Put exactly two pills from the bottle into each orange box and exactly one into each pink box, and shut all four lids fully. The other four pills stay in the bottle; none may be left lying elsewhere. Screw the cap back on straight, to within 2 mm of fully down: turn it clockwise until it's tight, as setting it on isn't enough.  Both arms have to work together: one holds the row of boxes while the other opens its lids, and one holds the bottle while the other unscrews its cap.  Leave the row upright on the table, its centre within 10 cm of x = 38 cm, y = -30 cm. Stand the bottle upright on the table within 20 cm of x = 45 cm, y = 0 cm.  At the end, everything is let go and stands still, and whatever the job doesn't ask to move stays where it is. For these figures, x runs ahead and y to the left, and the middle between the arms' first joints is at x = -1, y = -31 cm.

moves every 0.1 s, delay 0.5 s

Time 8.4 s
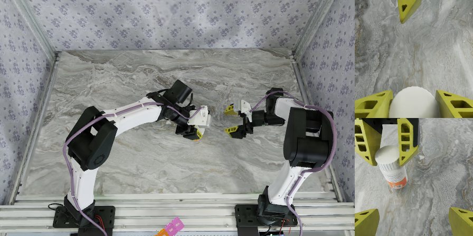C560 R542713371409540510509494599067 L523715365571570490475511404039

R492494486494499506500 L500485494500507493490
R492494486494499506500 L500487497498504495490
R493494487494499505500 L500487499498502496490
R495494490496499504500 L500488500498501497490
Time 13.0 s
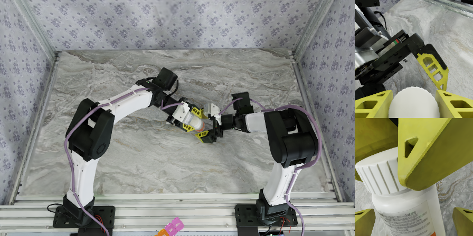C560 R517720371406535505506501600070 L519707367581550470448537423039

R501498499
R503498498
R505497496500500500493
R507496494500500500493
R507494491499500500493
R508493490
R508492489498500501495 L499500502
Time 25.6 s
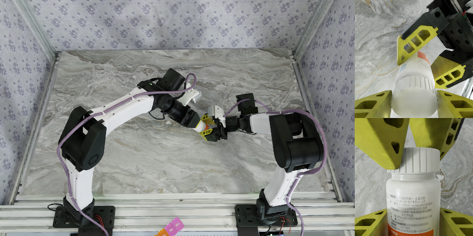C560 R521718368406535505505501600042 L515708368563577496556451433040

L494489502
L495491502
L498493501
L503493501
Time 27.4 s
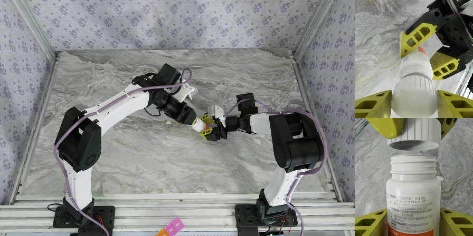C560 R520718368406534505505500600042 L512704368563577495557449435040

L499502500
R494502496503498496490 L494494499
R488503491506496492490 L489486498
R474506481514489484490 L476479493501504500490
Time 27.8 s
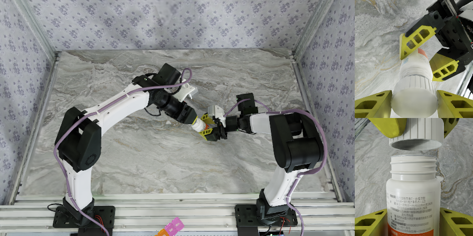C560 R520718368406534505505500600042 L513704369564577496557450435040

R464508473521483477490 L462473489502507500490
R455512467528478470490 L445482483505513499490
R453517467532476465490 L434499474506519499490
R458521470535479460490 L428522464506524500490
R466523476536482457490 L429534460506528500490
R482522487535489456490 L431537458507530499490
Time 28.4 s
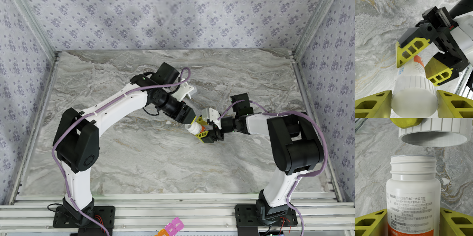C560 R515719364409541501498493600042 L510701368564577496555450433040

R494520498534495457490 L432534458509532498490
R509519509532500456490 L437530458509531497490
R519519514532503453490 L442526458508530496490
R526513516529504456490 L457523462504525496490
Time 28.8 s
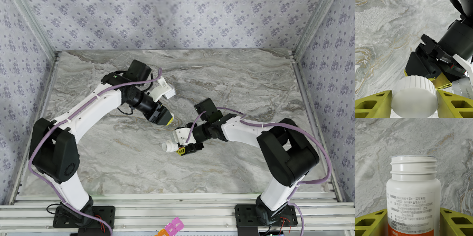C560 R496722350427567492464471589042 L490698364566575495543457421040

R529505516527504460490 L468521465501521497490
R529499516524504463490 L483514471498514498490
R527497515523503464490 L491509474494509499490
R524496512523503465490 L495506478492505500490
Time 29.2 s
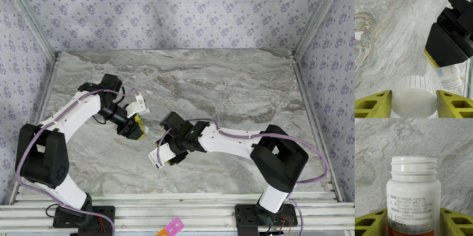C560 R487724345454588512443461572042 L469708357564576488521468408040

R524496510523503465490 L496505479490502500490
R525498510517502473490 L496505479489500501490
R525499511512502480490 L496505479488499501490
R525498511509502486490 L496504481489499501490
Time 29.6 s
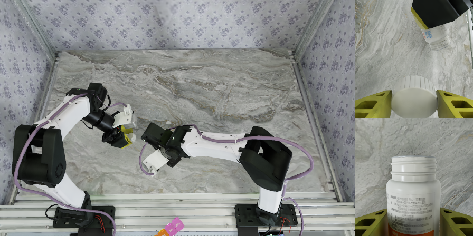C560 R489724347484593534432465564042 L460713353563576485503478402040

R521499511507502489490 L497502486491499501490
R519498509502501495490 L498501491494500500490
R520496509498501500490 L500502494496500500490
R522498510490500511490 L500502497
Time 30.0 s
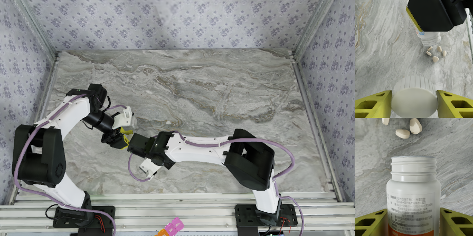C560 R491723348504588548425471559042 L460713352563576483499479402040

R518498510483499523490 L501502499
R512499510476498536490
R504501508471497545490
R496503504468495551490
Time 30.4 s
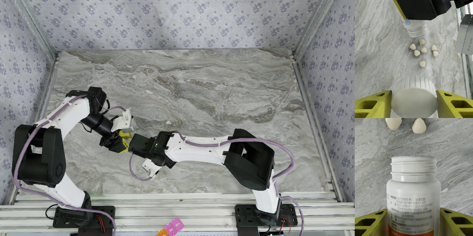C560 R494723350508586550424473559042 L459713348563575479500473404040

R490502500467493555490
R485498497468492558490
R485492495468492560490
R485489494471492557490
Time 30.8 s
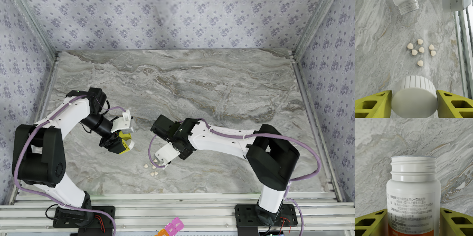C560 R504723354490594532435470570042 L459714348563575477500471404040

R488490493472492552490
R490489490479492542490
R492487491485493533490
R494489491490495522490
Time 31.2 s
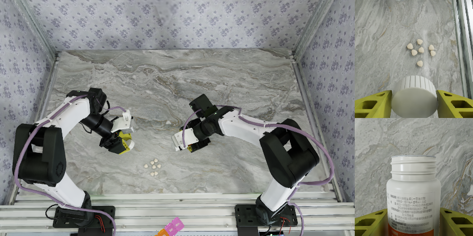C560 R507725357445583502457469584042 L459714348563574477500471404040

R497494492493496513490
R500500493495498507490
R502505494495499504490
R502507495495499502490
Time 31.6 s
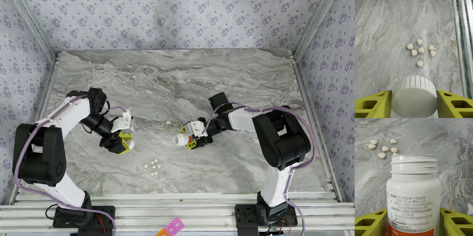C560 R506724358414548483468475591042 L459714348563574477500470404040

R503509494495500501490
R503508495496500501490
R502505496
hold
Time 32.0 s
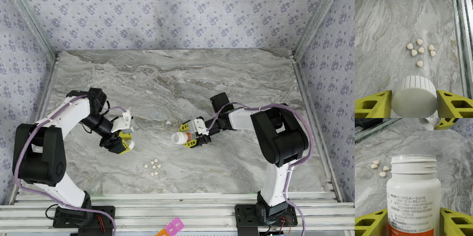C560 R504720358409536479468473591042 L459714348563574477500470404040

hold
hold
hold
hold
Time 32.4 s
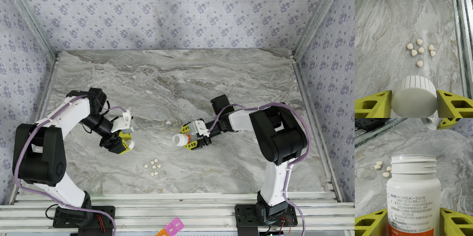C560 R504722356409534477469476592042 L459714348563574477500470404040

R505498503498503499490 L499500502500496502490
R509495506496506499490 L499499502499492505490
R520490514491513498490 L498502503498483512490
R527484520489519498490 L496504502497476518490
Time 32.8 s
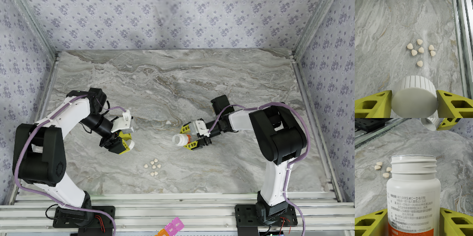C560 R504722356408533477469476592042 L459714348563574477500471404040

R532479525488523498490 L493509502496469525490
R532476527489524498490 L490514505496462529490
R524483524491520498490 L488520508495457532490
R518491519493516497490 L486523510496454534490
R509495512497510497490 L484521513497453534490
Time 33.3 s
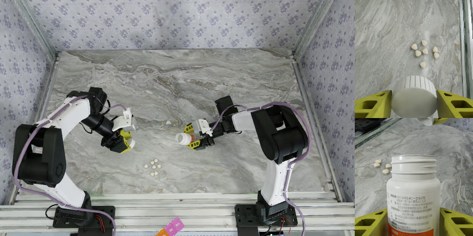C560 R509723358407533482476485596042 L459714349562576480510468406040

R504494509501506497490 L482519514499452535490
R501492508504503497490 L481519514500455533490
R501492507506502497490 L482520515500458531490
R501492507506502497490 L484520517502467524490
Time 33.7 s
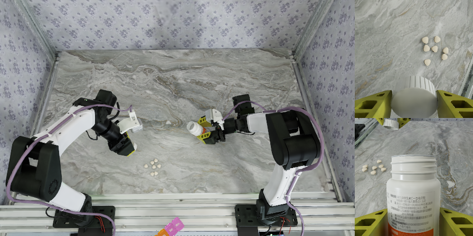C560 R519719365405532499498500600042 L460718347545589489546467417040

R501491507506502497490 L486519517505475519490
R500492506505502498490 L488519515507485513490
R500494505504501499490 L491520514508491509490
R500498503 L492518511507496507490
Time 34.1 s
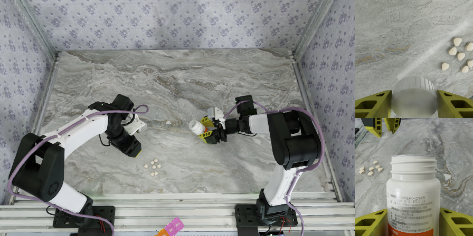C560 R520720365406533501503506600042 L458725346519598493581480445040

L492516508505498506490
L492510507505499506490
L492506506505499506490
L491504505505500506490
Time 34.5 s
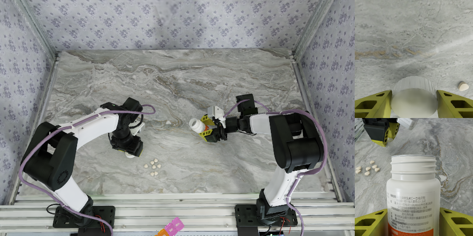C560 R520718367406534504505502600042 L457731348506600493594492466040

L491504504504500506490
L490504503504500506490
L490504503504500506490
L492503503504500506490
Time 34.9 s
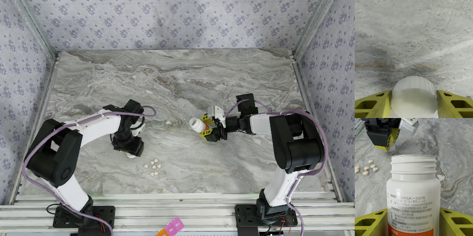C560 R520718367406535505506501600042 L457735349506600494595493468040

L495501504503500504490
L497499503502500502490
L498499502
hold
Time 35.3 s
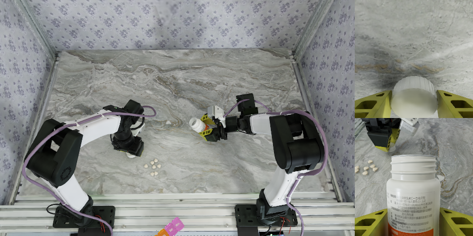C560 R520718367406535505506501600042 L456735350505600496595494468040

hold
hold
hold
L500499500500500500519
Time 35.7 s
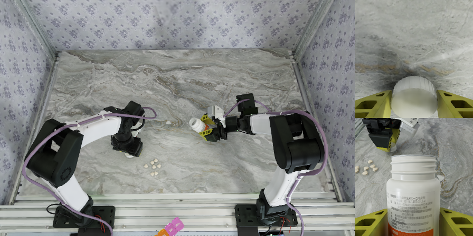C560 R520718367406535505506501600042 L455736350501600498595499468040

L500499500500500500519
L500499500500500500517
hold
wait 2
L500492500
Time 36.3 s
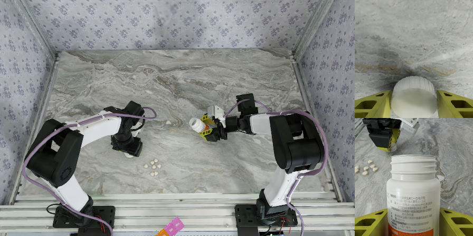C560 R520718367406535505506501600042 L455736350500600498595499468048

L500484500
L502468498500501500500
L504452499
L513451493502506499464
L519460482500511500464
L527487467498518501480
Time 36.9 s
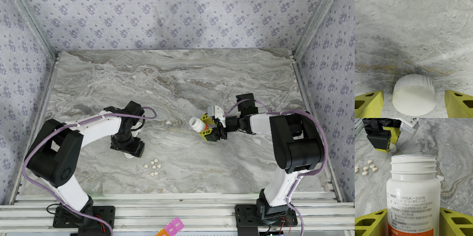C560 R520718367406535505506500600042 L454736350500600498595499468057

L532507462498521502500
L529519467499519501500
L523525474500515500500
L514522489501508499500
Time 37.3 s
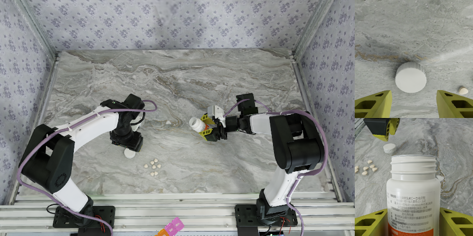C560 R520718367406535505506500600042 L457725351501600500594499465032

L509519499501503499500
L505513502
L504509501
L502506500
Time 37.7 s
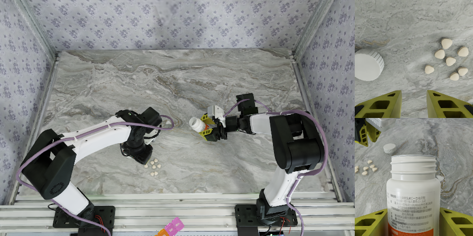C560 R520718367406535505506500600042 L467726339499600498584499445022

L501506499
L501506498
L500506498
L500505498
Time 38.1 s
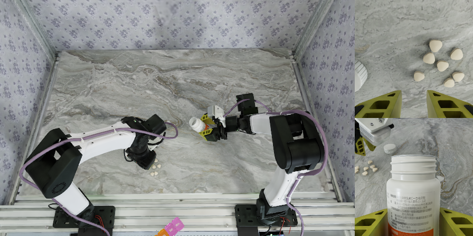C560 R520718367406535505505500600042 L469731338500600499581499442022

L500503499
hold
hold
hold
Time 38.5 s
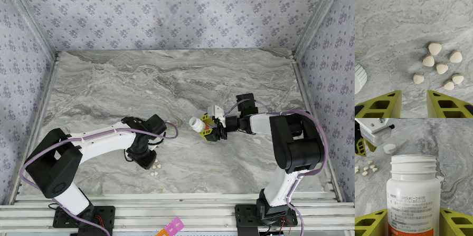C560 R520718367406535505505500600042 L470731338500600499581499442022

hold
L502504500
L504509500
L504509500
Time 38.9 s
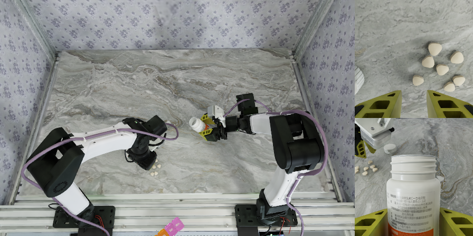C560 R520718367406535505505500600042 L470732338500600499581499442022

L503507500
L502503502
L502502502
L501503501
L500504501
L500505500
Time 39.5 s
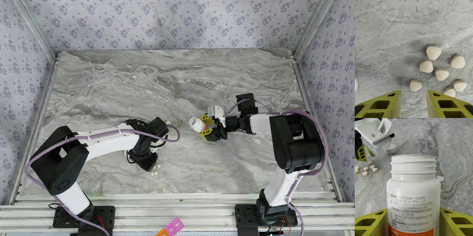C560 R520718367406535505505500600042 L470735337499600498581499441022

L500505501
L501503501
hold
hold
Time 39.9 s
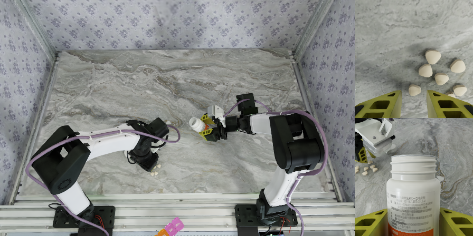C560 R520718367406535505505500600042 L471736337500600498581499441022

hold
hold
hold
L500501500
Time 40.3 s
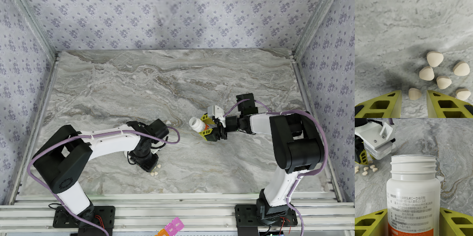C560 R520718367406535505505500600042 L471737337500600498581499441022

hold
L500502500
hold
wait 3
L499501500
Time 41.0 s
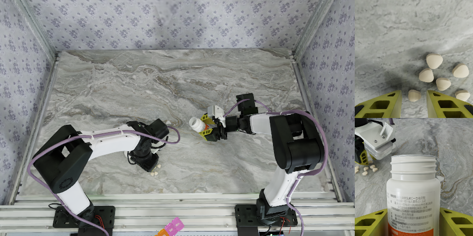C560 R520718367406535505505500600042 L471737338500600499581499441022

L500502500
L500502500
L500502500
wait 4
L500502500
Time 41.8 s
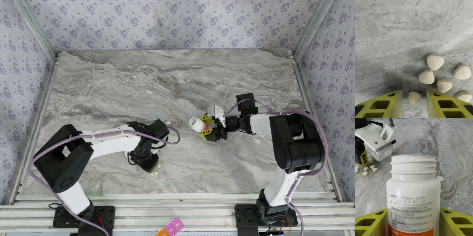C560 R520718367406535505505500600042 L471738337500600498581499441022

L500503500
L500503500
L499504499
L499504499
L499504499
L499504499
L499504499
L499504499
L499504499
L499504499
L499504499
L499504499
L499504499
L499504499
L499504499
L499504499
L499502499
L499500499
L499500499499501500484
L499500499499501500484
L499500499499501500494
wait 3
L500493499
L500486499
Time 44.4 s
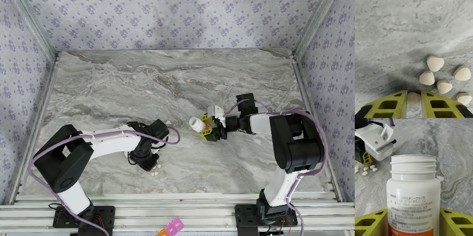C560 R520718367406535505505500600042 L471738338500600499581499442011

L506471504499501497490
L511456509499501494490
L526443521500502486490
L536436528500504479490
L543436533500505473490
L547438534499507470490
L551441534498508469490
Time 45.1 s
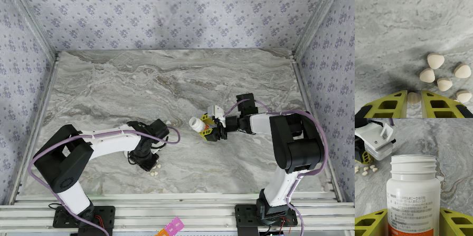C560 R520718367406535505505500600042 L471736338499600498581500442011

L554445534497509468490
L554451532497509469490
L553453530497509469490
L549462524498508473490
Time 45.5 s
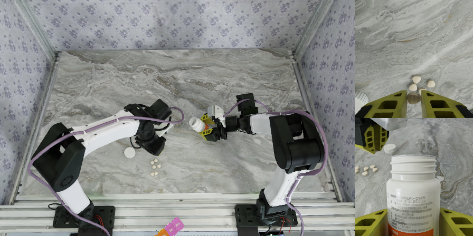C560 R520718367406535505505500600042 L482722349518598502580487441011

L546469520500508476490
L539481512501506482490
L535489508502505486490
L529489506503503489490
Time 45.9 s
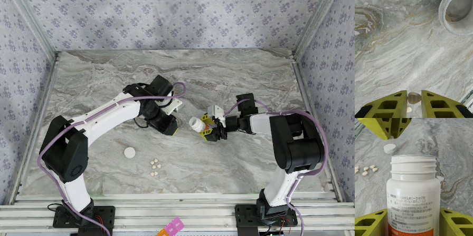C560 R520718367406535505505500600042 L497710361543590499571465439011

L526488505503503490490
L520484504503503491490
L517483504503503491490
L516483503502503492490
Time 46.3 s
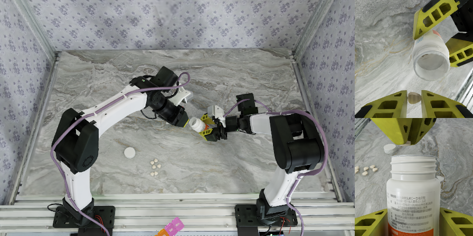C560 R520718367406535505505500600042 L507708366556583495563453438011

L515484502502503492490
L515484502502503492490
L515484502502503492490
L514485502502503493490
